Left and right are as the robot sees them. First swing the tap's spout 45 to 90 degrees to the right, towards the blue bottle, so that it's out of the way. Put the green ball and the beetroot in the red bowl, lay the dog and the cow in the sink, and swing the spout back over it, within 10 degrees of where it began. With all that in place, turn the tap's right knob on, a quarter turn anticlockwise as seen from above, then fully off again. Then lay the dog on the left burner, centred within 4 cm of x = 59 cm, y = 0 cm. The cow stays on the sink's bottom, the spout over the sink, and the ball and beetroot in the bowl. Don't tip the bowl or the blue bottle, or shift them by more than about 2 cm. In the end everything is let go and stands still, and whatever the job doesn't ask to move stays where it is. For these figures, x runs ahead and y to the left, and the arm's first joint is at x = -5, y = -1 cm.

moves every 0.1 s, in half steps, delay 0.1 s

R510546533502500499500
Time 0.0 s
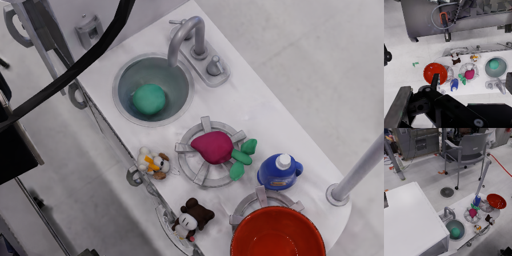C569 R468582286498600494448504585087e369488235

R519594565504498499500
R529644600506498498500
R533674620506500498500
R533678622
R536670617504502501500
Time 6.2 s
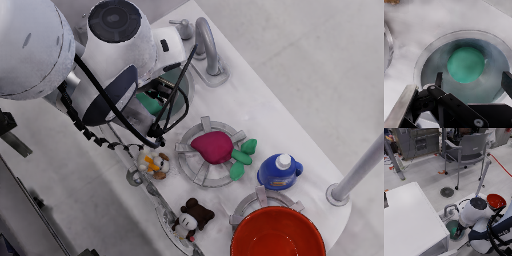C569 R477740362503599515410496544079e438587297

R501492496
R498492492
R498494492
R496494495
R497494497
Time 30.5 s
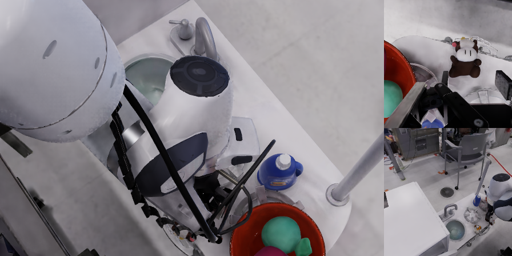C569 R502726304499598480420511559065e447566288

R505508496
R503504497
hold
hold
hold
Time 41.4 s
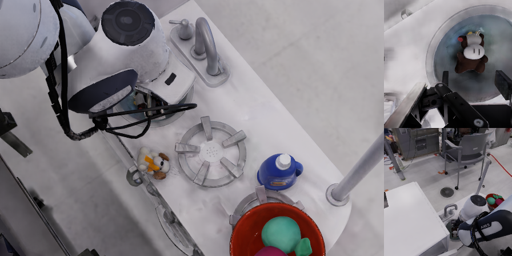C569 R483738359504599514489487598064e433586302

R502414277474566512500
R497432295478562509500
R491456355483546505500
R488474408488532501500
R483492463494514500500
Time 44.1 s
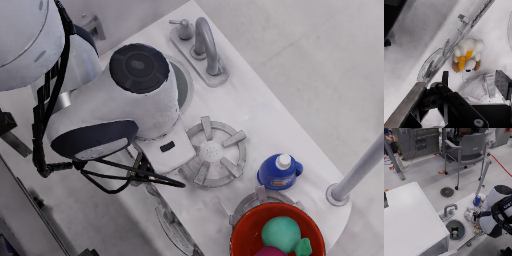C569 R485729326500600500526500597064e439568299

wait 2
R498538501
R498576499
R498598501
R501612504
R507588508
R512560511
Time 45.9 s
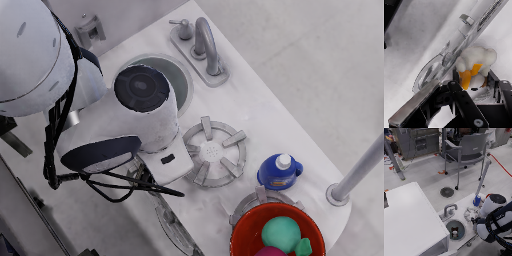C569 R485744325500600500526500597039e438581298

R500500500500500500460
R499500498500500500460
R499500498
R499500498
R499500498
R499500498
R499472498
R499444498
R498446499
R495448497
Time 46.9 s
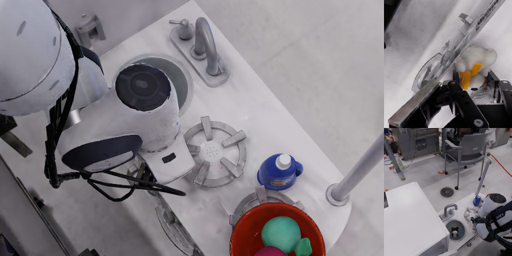C569 R486742326501600500526500597039e438580298

R493458496
R490466493
R488472493
R488474493
R490476493
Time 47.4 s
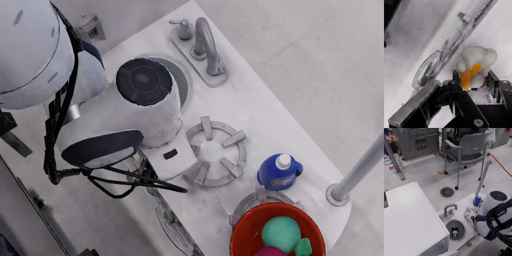C569 R486739326501600500526500596039e438577299

R488482493
R490492495
R491500496
R496504499
R499506502
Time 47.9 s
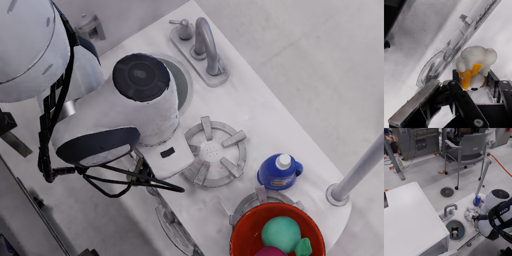C569 R484736325500600499526501596039e439573299

R503506503
R504506505
R506506505
R505506503
R505506503
R505506503
R505506503
R503506503
R502506501
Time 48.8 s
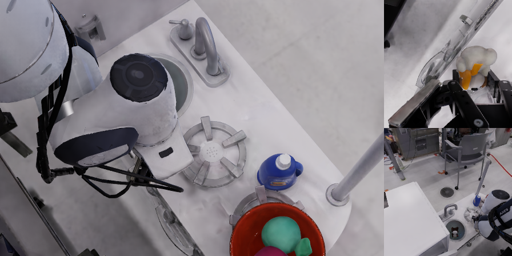C569 R484736325500600500526500597039e438573299

R502506501
hold
hold
hold
hold
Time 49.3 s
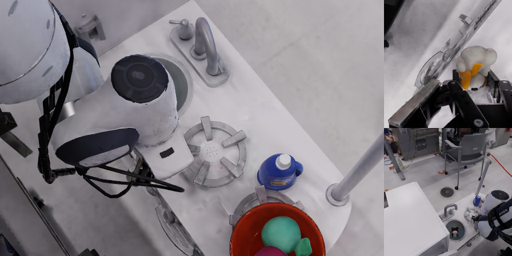C569 R485737326500600500526500597039e438574299

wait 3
R494462514500490500490
R491428528501480498490
R480438568502452493490
R465458600504428491490
R448500636502400487490
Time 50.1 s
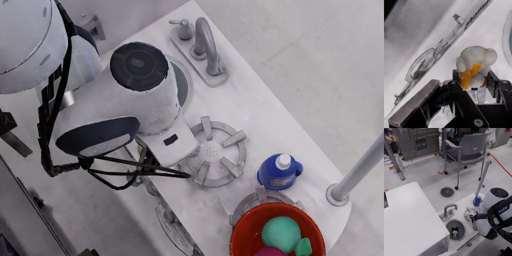C569 R485732334502600503508497600039e437573301

R440538659503382482490
R452562649505386480490
R468576632505394480490
R492588586504428484490
R510594549503456489490
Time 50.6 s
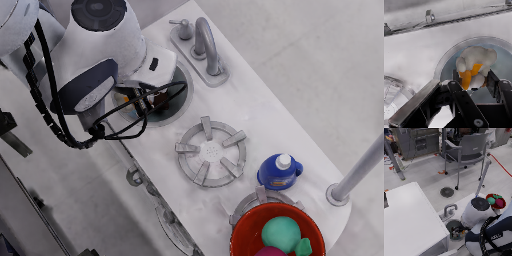C569 R474738360506599509446495584039e430581305

R518572520500486494490
R516550506499504496490
R513526502498506499490
R509510504498506499490
R505504503
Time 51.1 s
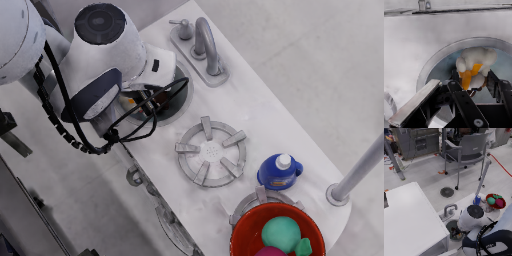C569 R476747362508599511442495581039e429592304

R502502501
R500502500496504499521
R499502498496504499521
R499502498496502499521
R499502498496500499514
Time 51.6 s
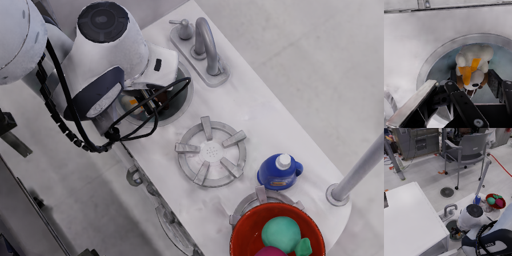C569 R476747362508599511443495582050e429593303

R498502499498500499505
hold
hold
hold
hold
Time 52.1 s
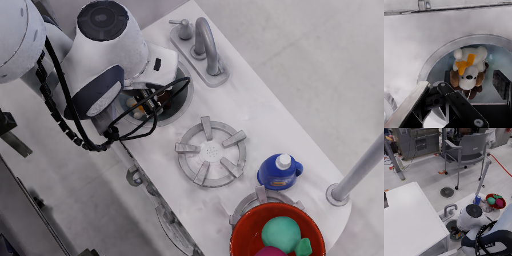C569 R476747362508599510444496583059e428593304

hold
hold
hold
hold
hold
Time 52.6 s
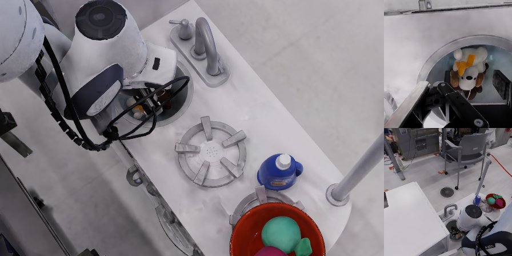C569 R476747362508599510443497582059e428591304

hold
R502442499502514501500
R503386497503528503500
R519328494507554508500
R528288490508576514500
R550292485512600521510
R565314481514618527510
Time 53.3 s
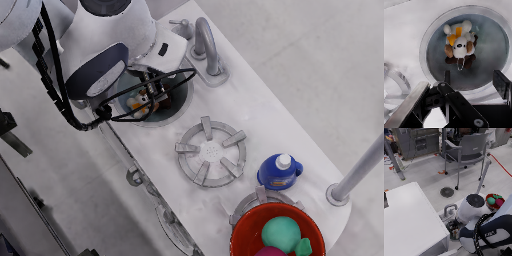C569 R485725367510598514474489596061e430577306

R570358477515622529508
R575396480515620529500
R572420489514616527500
R573430500516614527500
R568456511516602525500
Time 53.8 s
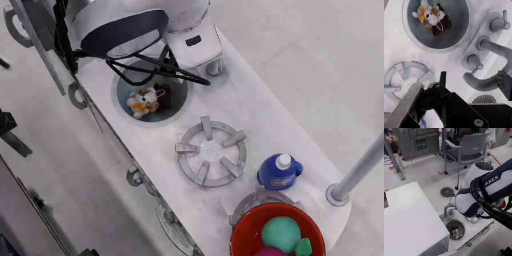C569 R501705365508598517543481588069e433561304

R564476521514592521500
R541532526511562516500
R523584529507538510500
R498614523504512505500
R484622517502496501500
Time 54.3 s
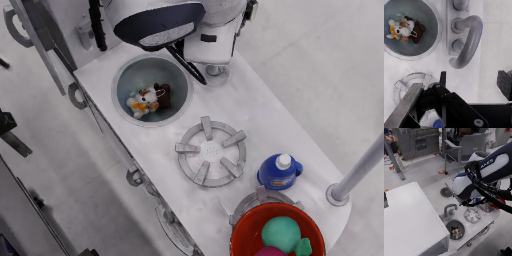C569 R511706367507598520579483559069e434567303

R467588501502492499500
R454550491504494499500
R429510477504494499500
R404482465504496499500
R394474473
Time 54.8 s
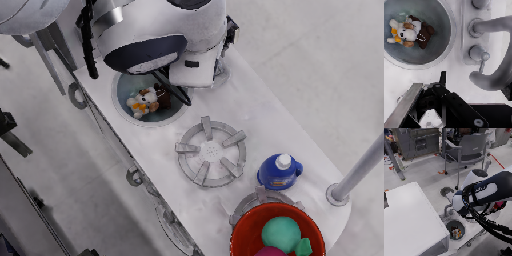C569 R505719365508598519577482561069e433577304

R389468482
R417468493
R445470497
R467474493
R480478489
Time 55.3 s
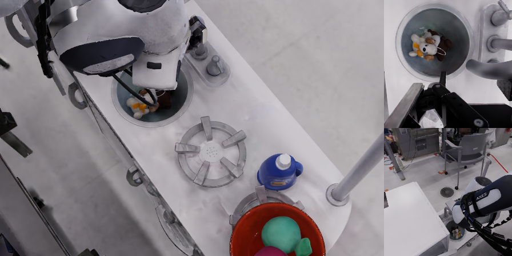C569 R492718366508598520577481561069e431570306

R483482486
R484484488
R524484474504500493482
R562484461505500482482
R555488461506500484485
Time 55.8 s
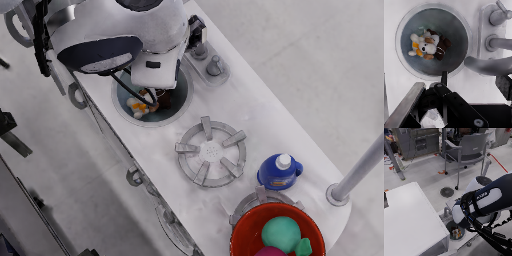C569 R496716365512597521576478561056e431569306

R533494470504500491495
R506500484
R492502494
R485502500
R487502498
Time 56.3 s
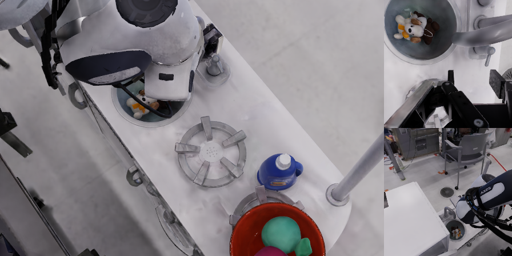C569 R501715361516596522576474560051e434569304

R490502495
R496500495
R499498496
R501496498
R502496499
